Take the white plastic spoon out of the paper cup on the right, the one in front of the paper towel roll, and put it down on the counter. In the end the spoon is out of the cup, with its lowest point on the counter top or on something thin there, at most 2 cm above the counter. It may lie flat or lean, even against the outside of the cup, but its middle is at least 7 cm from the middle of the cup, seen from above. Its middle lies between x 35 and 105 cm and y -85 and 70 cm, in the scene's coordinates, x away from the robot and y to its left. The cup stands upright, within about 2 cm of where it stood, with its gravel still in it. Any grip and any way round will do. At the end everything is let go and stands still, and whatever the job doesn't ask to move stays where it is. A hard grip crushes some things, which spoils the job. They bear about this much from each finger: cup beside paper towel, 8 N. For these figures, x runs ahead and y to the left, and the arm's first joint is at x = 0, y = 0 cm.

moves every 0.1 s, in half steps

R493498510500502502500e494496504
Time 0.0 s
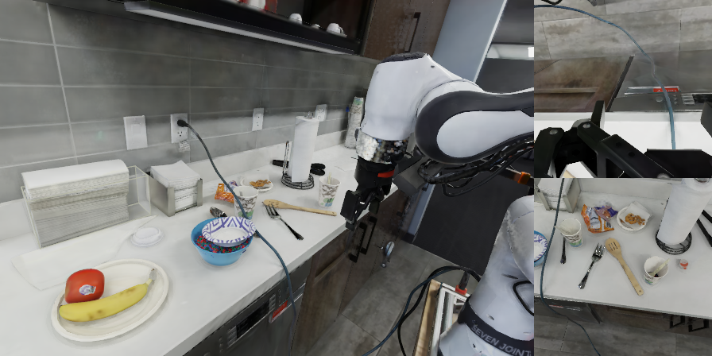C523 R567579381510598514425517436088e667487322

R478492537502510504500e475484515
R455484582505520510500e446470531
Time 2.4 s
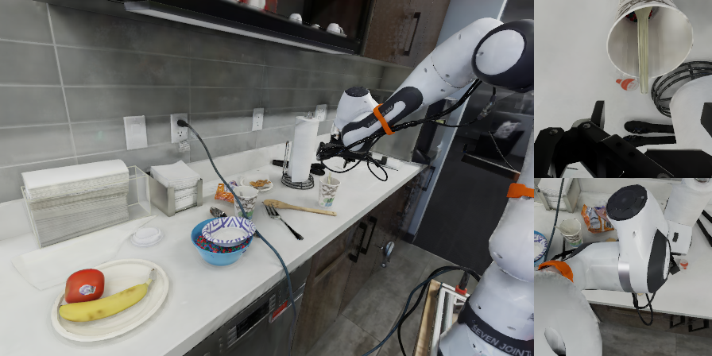C523 R581590508508589546401500516088e622485383

R498498502
hold
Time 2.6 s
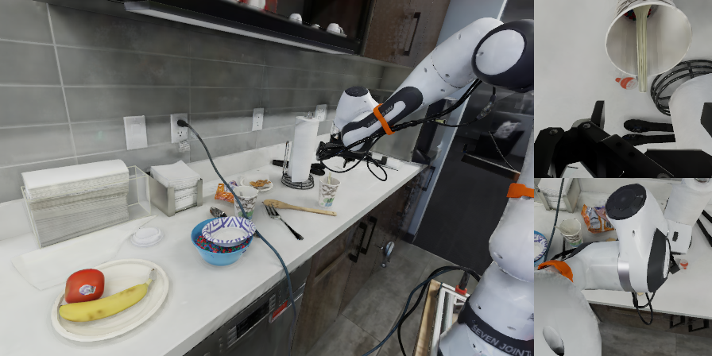C523 R581590508508588546401500516088e622485382

hold
hold
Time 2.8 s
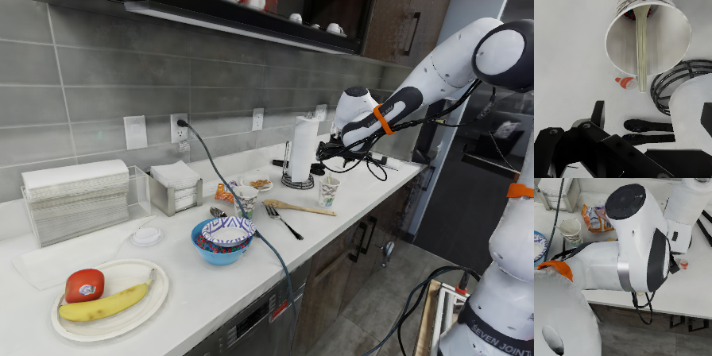C523 R581590508508588546401500516088e622485382

hold
R502506506500500500494
R503510510502500500494
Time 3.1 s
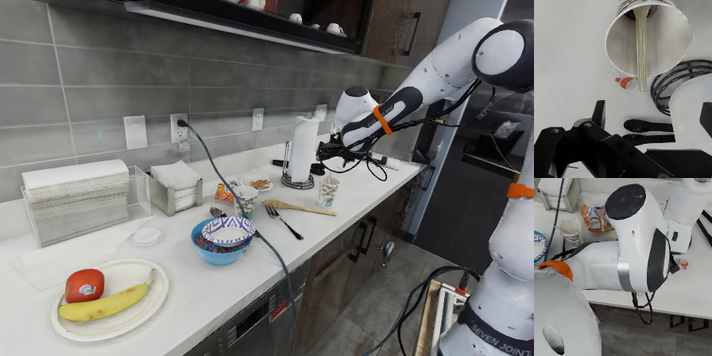C523 R581590508508588546401500516084e622485383

R507522520508500498490
R508532529514502499494
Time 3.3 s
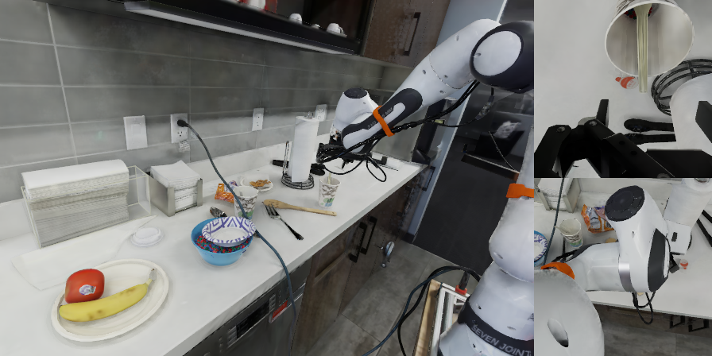C523 R581591509509587548401501517079e622485384

R510538531516502499490
R506544528516502499494
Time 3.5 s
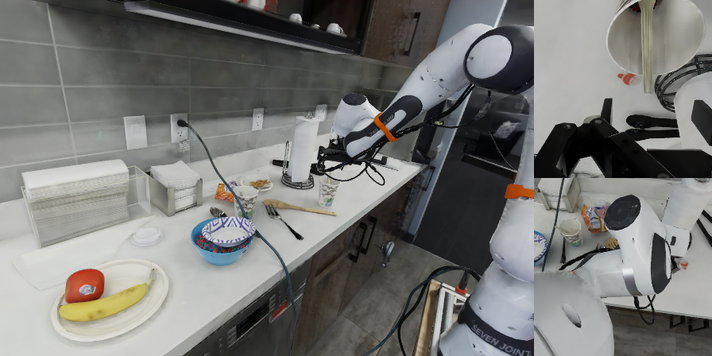C523 R582594511510585552401501517073e621486386

R503540524514500499490
R501536522512500501494
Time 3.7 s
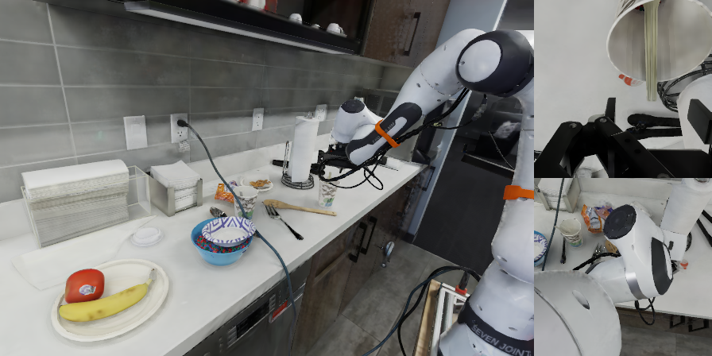C523 R583598513510583554402501517067e619488388

R499528518508500500493
R501524516
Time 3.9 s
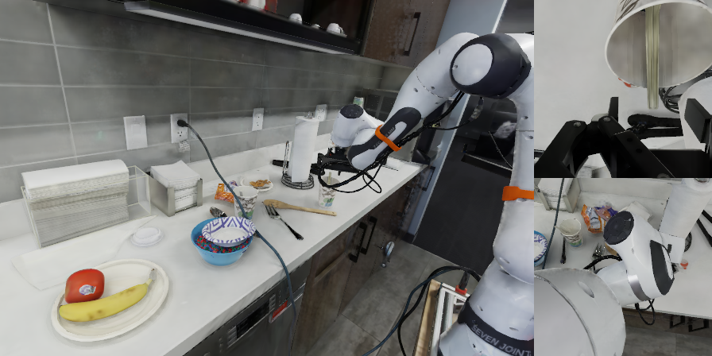C523 R583600514511582556402501518063e618489389

R499516514
R499510510
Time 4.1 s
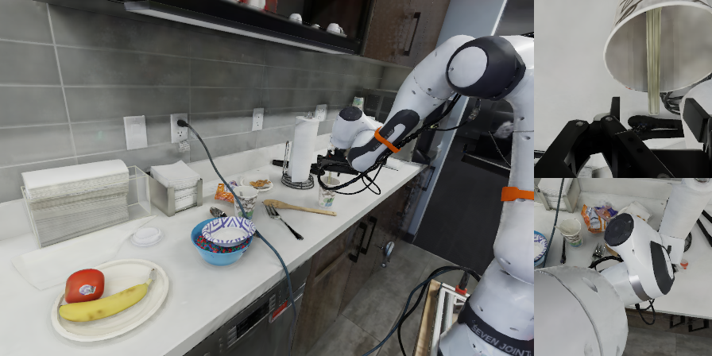C523 R583602514511582556402501518062e617490390

R500504508502500502460
R500502506500498502460
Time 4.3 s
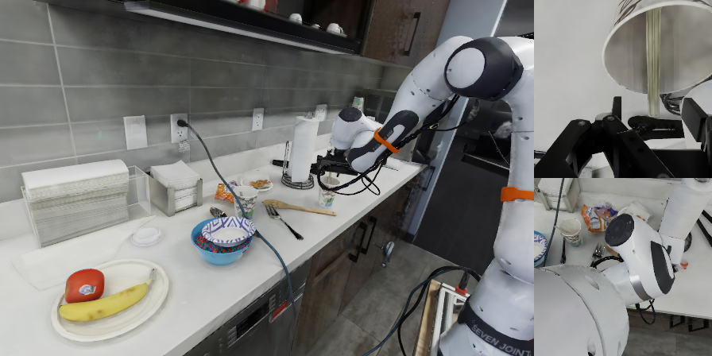C523 R583602515511582556402501518054e617490390

R500500504500498502460
R500500504500498502460
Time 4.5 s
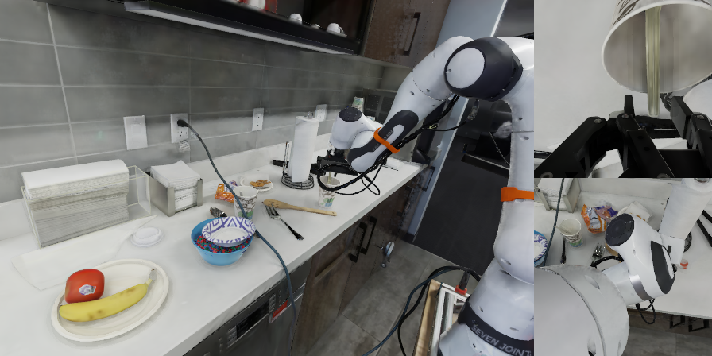C523 R583602515511582556402501518035e617490390

R500500504500498502461
R502500502500498502470
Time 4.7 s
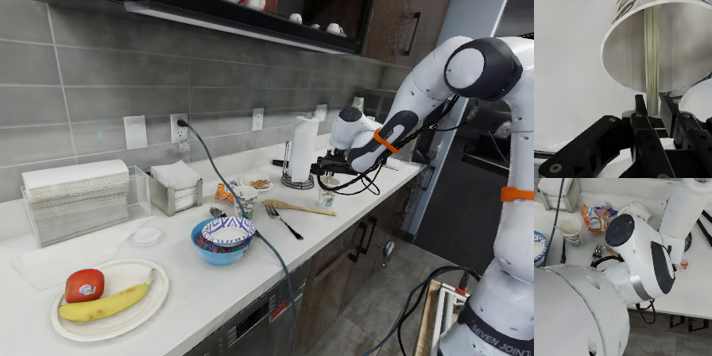C523 R582602515510582556402500518016e617490391

R502500502500500500480
R502500500500500500489
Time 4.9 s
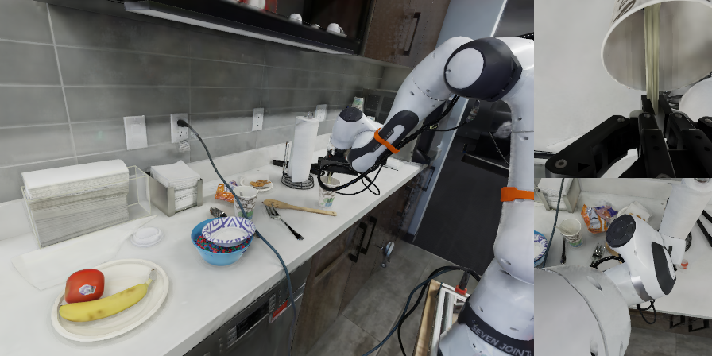C523 R583602515510582557402500518009e617490391

R500500500500500500491
R498500498500500500491
R498502498500500500491
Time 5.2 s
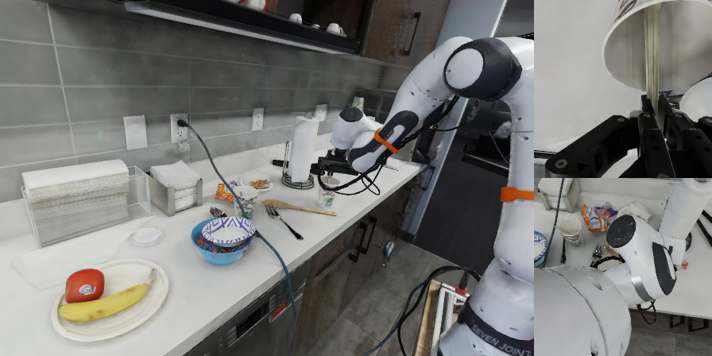C523 R583602515510582557402500518009e617490391

hold
hold
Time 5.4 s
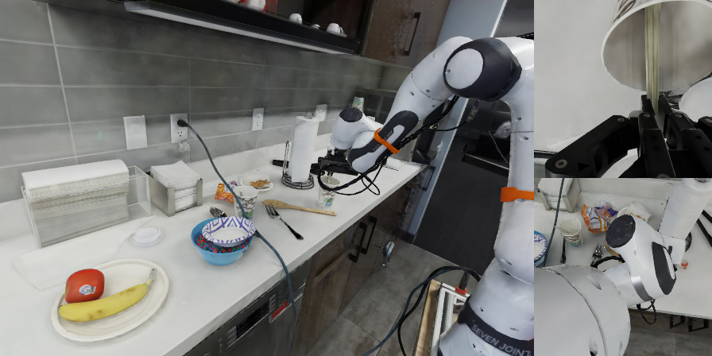C523 R583602515510582557402500518009e617490391

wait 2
R502494496
R502486494
R504470496
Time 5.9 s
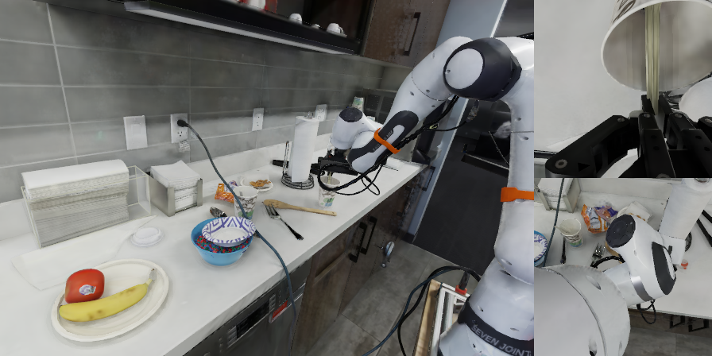C523 R583602515510582557402500518009e617490390

R506454496
R508424500
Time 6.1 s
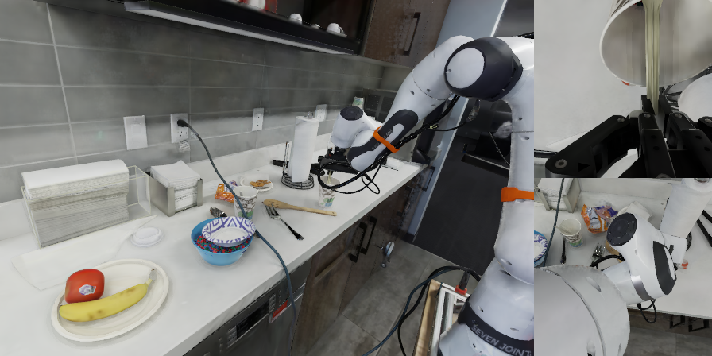C523 R582600516509582557402499518009e617489390

R510402505
R512378509
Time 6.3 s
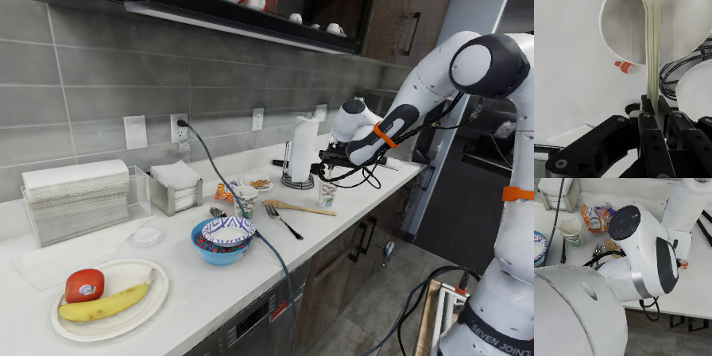C523 R582596517509581557402498517009e618489389

R511364513
R511360515
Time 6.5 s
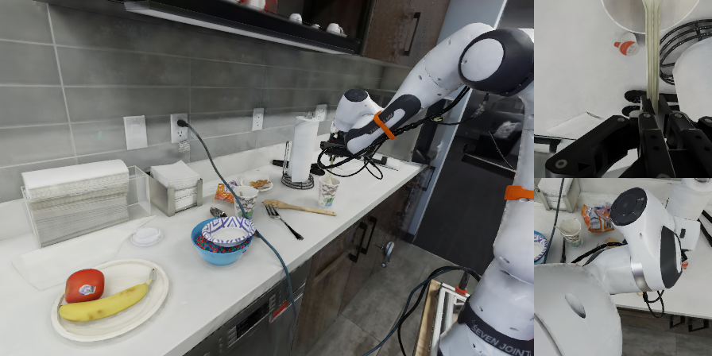C523 R583584519509581558402498518009e620486385

R511364515
R510404505
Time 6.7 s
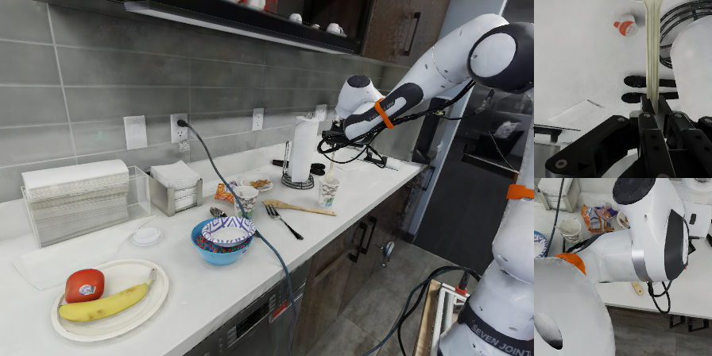C523 R583574521509581558402498518009e622485383

R510446497
R509478490494500496491
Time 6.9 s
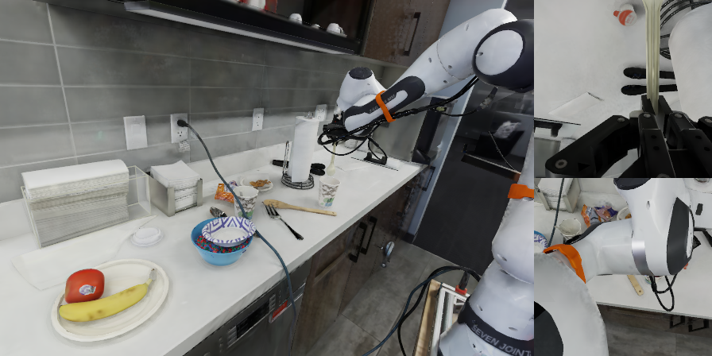C523 R583570522509581558402498517009e623484382

R509494490494500496491
R509494490
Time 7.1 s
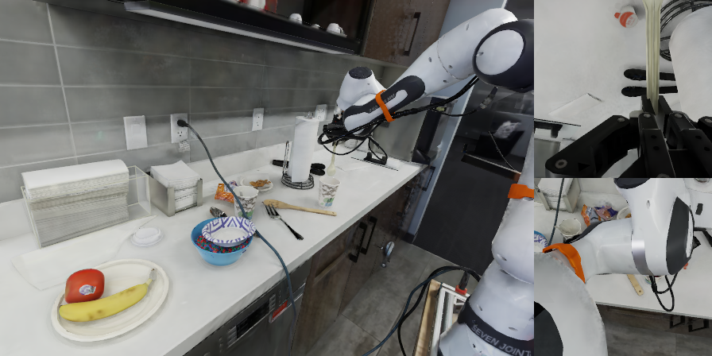C523 R583571521509581557401499517009e623484382

R508492492
R506492494
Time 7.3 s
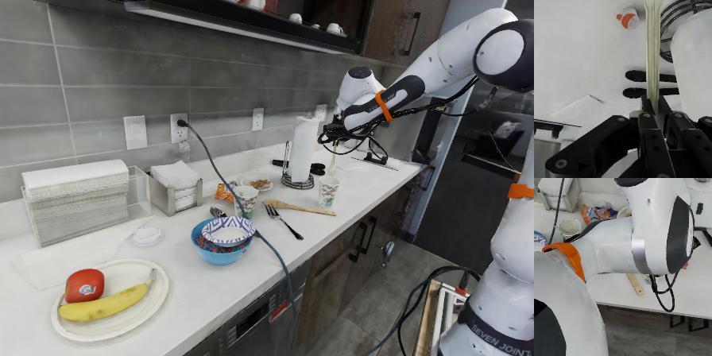C523 R583571521510582557402500517009e623484382

R506490494
R504492496
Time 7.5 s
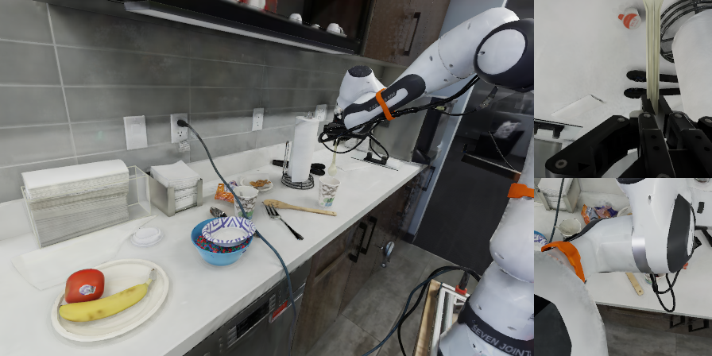C523 R584570521510582556402500517009e623484382

R502496496
hold
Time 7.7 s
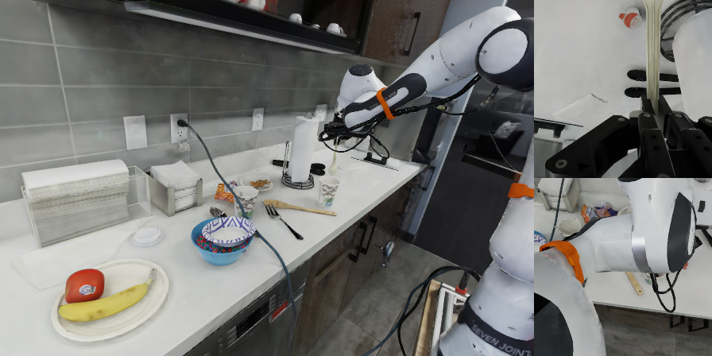C523 R584569521510582556402500518009e623484381

hold
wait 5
R511500491498500502491
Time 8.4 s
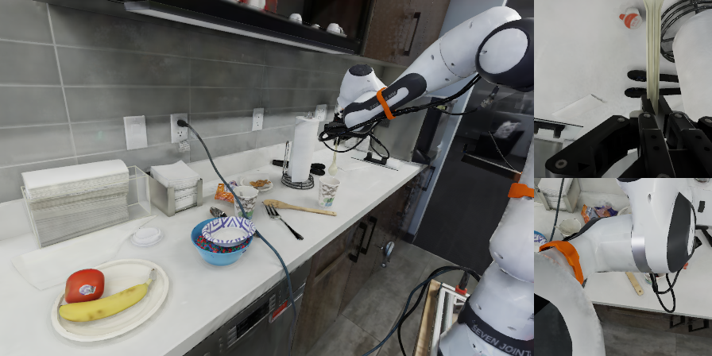C523 R584569521510582556402500518009e624484381

R521496485496502502491
R545500478486506507491
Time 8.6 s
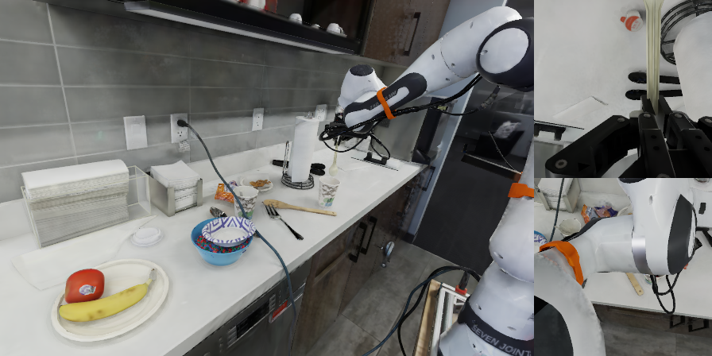C523 R585570520510583555402500518009e624484381

R568502474475510511491
R582514472465514512491
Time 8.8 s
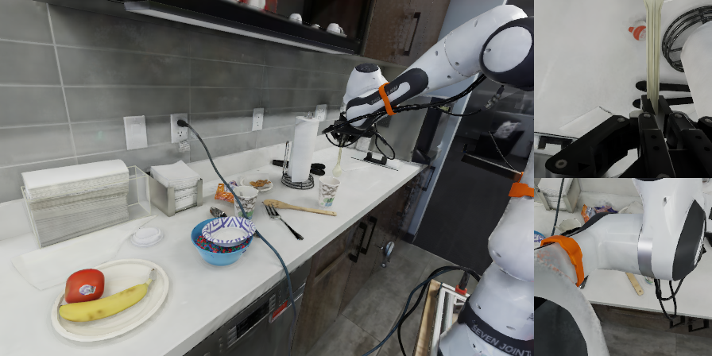C523 R591571518509587548402498522009e625483380

R586522473461514514491
R561518483471510510491
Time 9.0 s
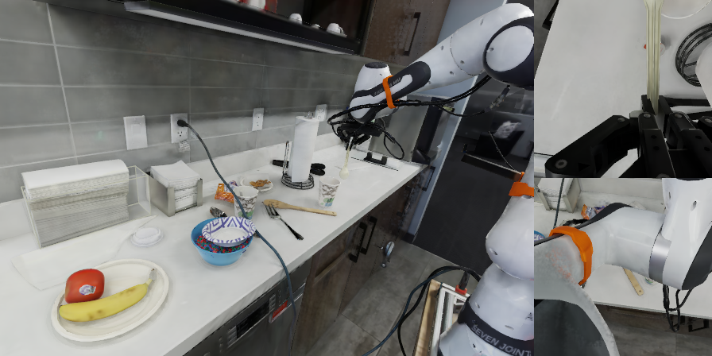C523 R596573516508591540403498525009e626483380

R546536495473510511491
R538554500473510511491
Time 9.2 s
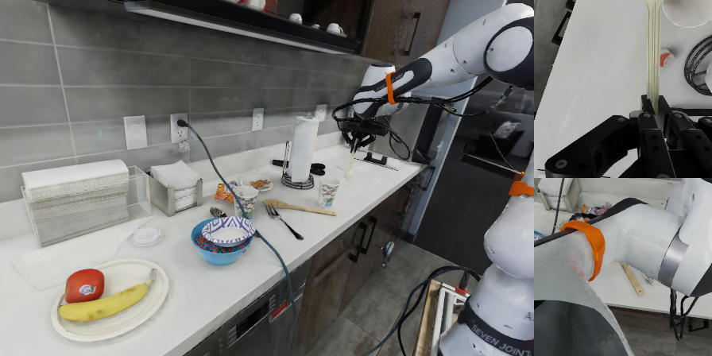C523 R602575513506595532404496528009e627483381

R534566506471512510491
R531580520471512508491
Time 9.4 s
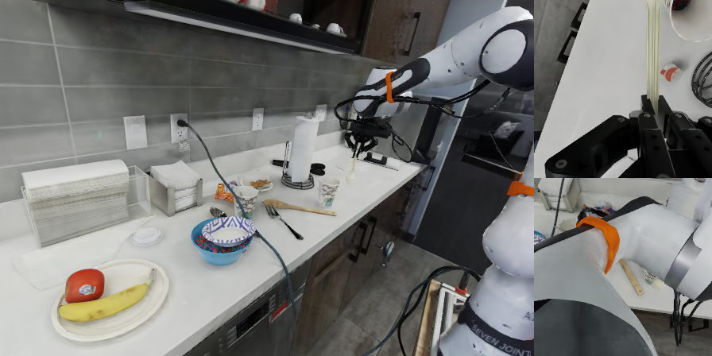C523 R604580511503597524405496531009e627484383

R526588529471512508491
R522596535471512508491
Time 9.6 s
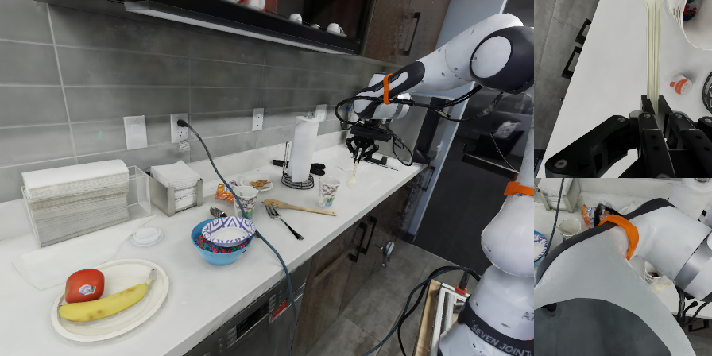C523 R606585511502598518406496534009e627486386

R514570537480510507491
R512572539480510507491
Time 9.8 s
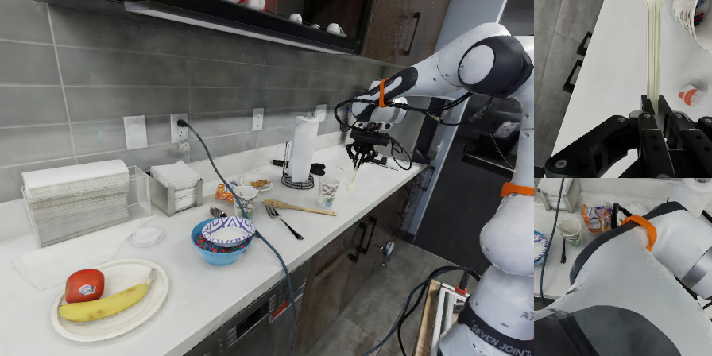C523 R608593512500600510407496537009e626489393

R512574537478510507491
R514586535473512509491
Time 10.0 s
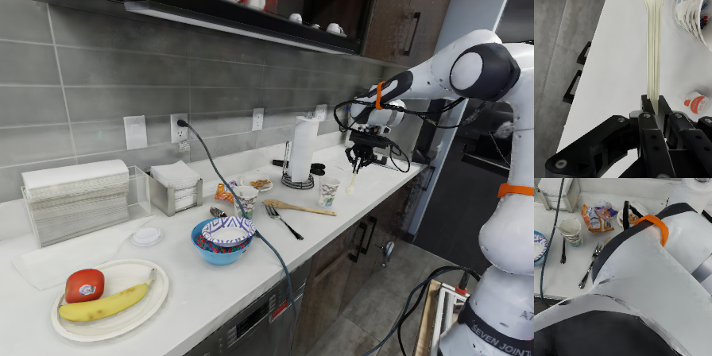C523 R608598512497600503408496539009e626492397

R512568535482510507491
R514576535480510507491
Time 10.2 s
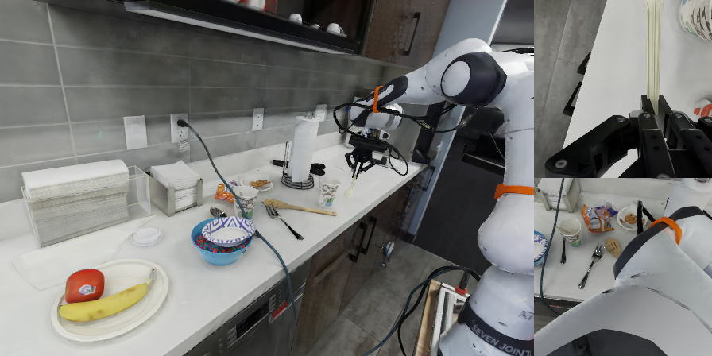C523 R609603513495600498409497542009e626496402

R514580531478510507491
R514590529473512509491
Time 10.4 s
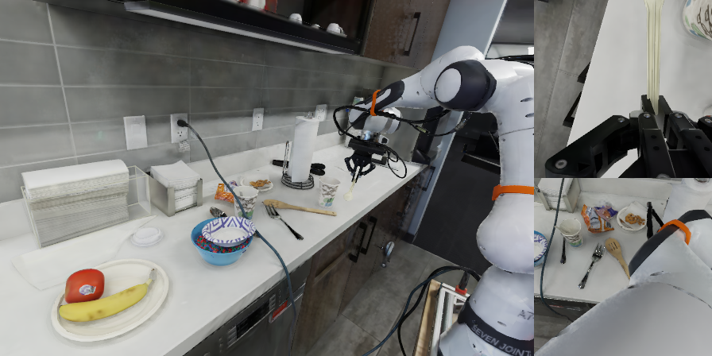C523 R610608513493599491410497544009e626500406

R514570531482510505491
R514578531482510505491
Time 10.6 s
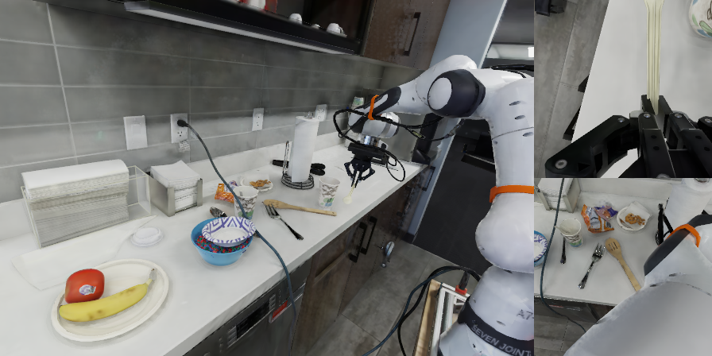C523 R611614513490599486411498546009e627504411

R513582527480510505491
R511570525484508505491
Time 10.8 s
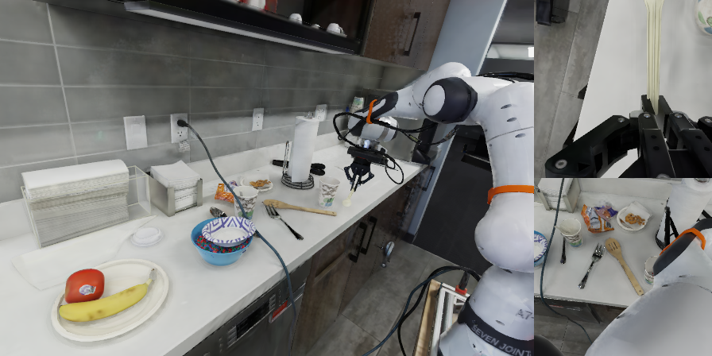C523 R611619513488597481412499548009e627508414

R511566527490506501491
R509562525494506500491
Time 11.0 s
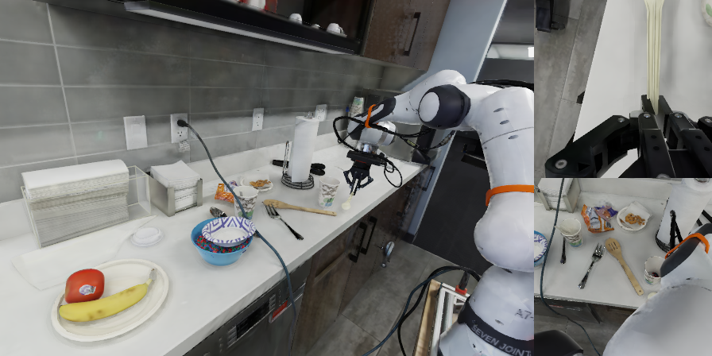C523 R612624514487597478413499549009e628512417

R505548522
R503538518
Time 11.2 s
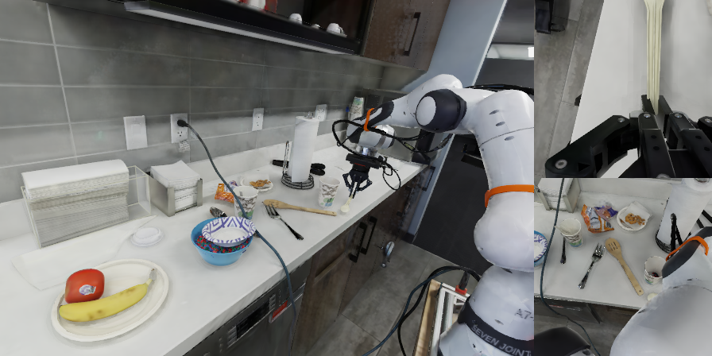C523 R612627514487596477413499549009e627514418

R505524518500502498526
R507514518500502498526
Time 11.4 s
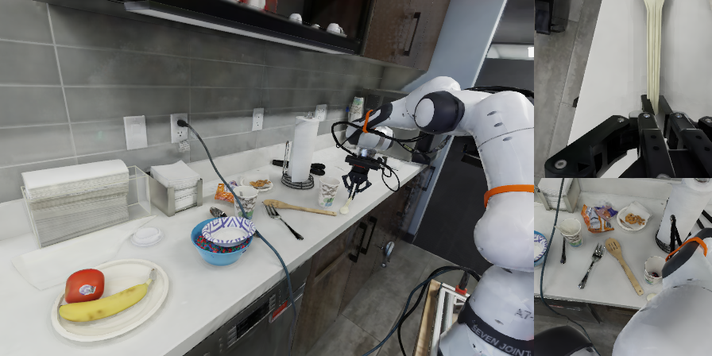C523 R612628514487596477413500549014e627515419

R509508519500504498525
R509508517500504498516
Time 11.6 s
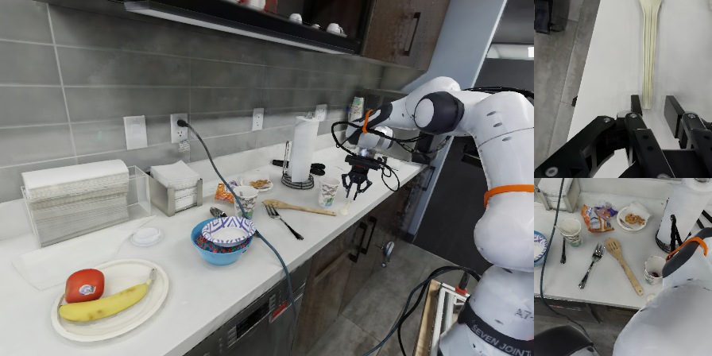C523 R612628514486596477413499549032e627516419

R509510515500504498507
R507510514
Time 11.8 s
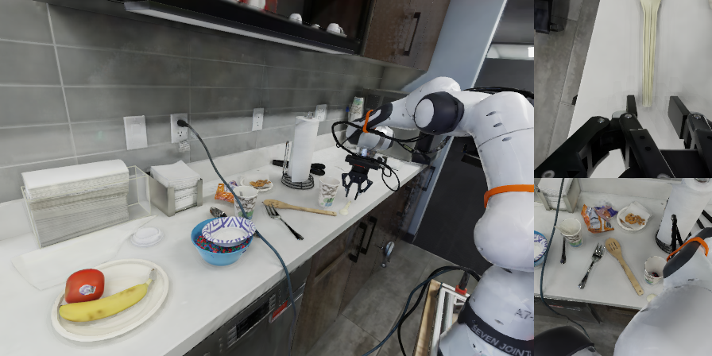C523 R612628515486596477413499549036e628516419

R507510512
R504508508
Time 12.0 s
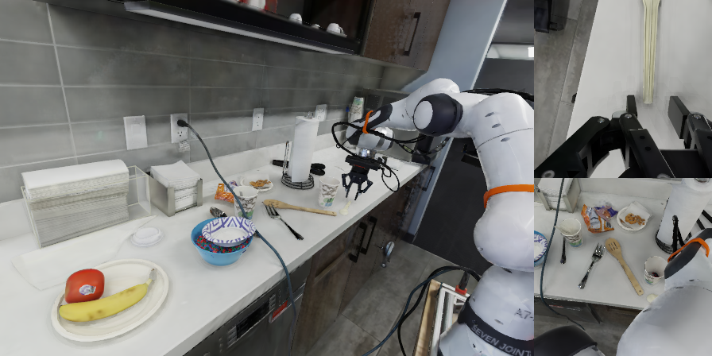C523 R612629516486596477413499549036e628517420

R502504504
hold
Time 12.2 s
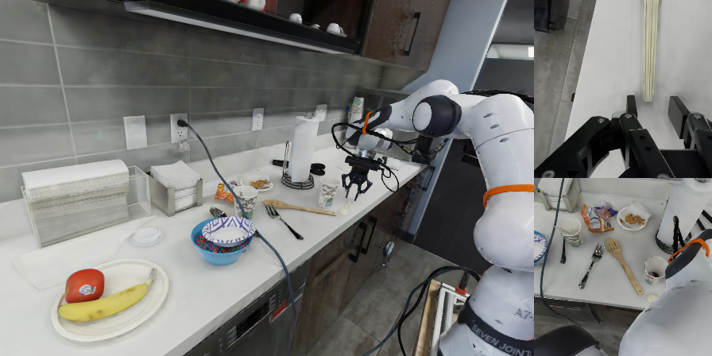C523 R613630516486596477413500550036e628518421

hold
hold
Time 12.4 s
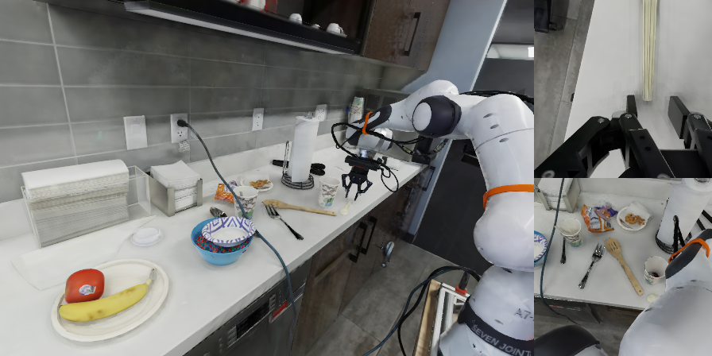C523 R612630516486596477414500550035e628518421

R502486498
R502474500
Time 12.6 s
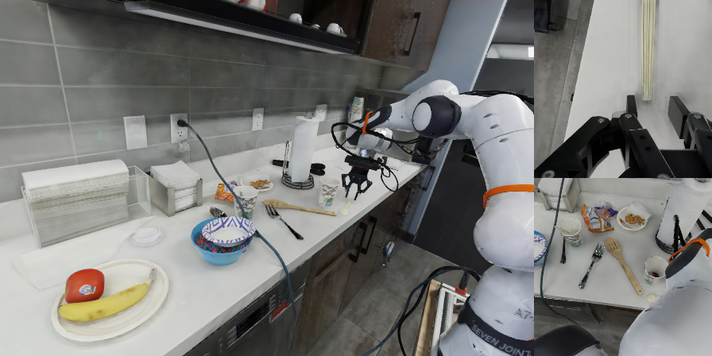C523 R612629517486596477414500551035e628518421

R504446502
R506420502
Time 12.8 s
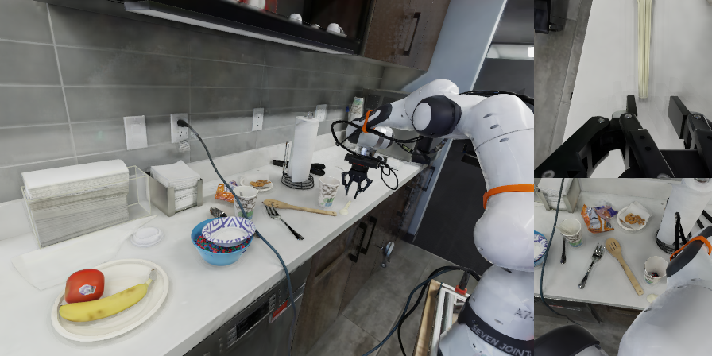C523 R612627517486596477414500551035e628518420

R510388503
R516364503
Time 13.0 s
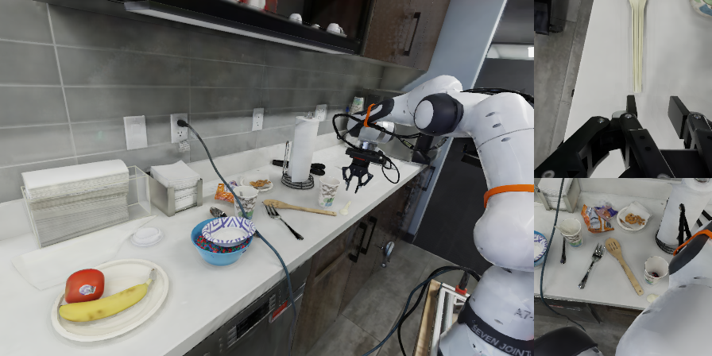C523 R612619518485596477414499551035e628516419

R516394499
R516434497
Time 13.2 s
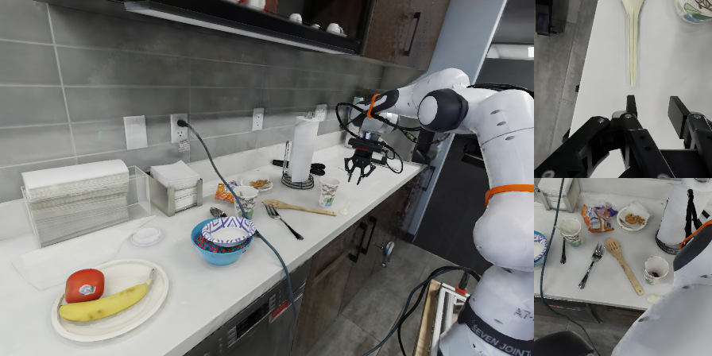C523 R612610519485596478414498551035e629513418

R514476493
R513500491
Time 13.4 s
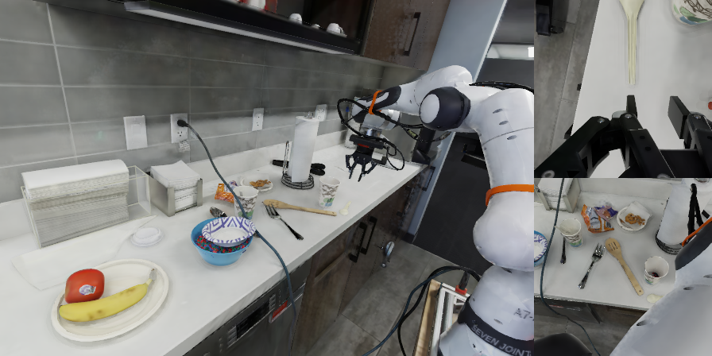C523 R612608519485596478414498551035e629513418

R513504491
R510504493
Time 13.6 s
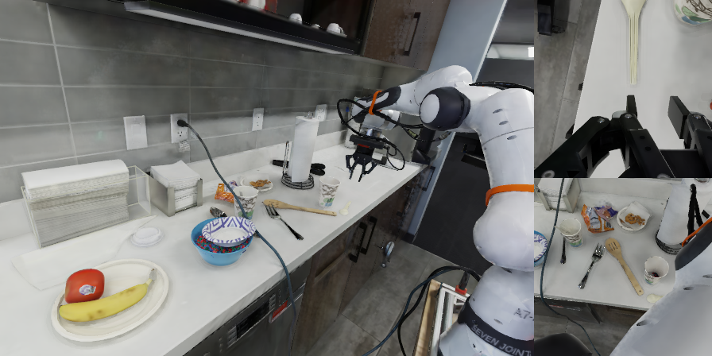C523 R613608519485596477414499551035e629513418

R508504492
R504502494
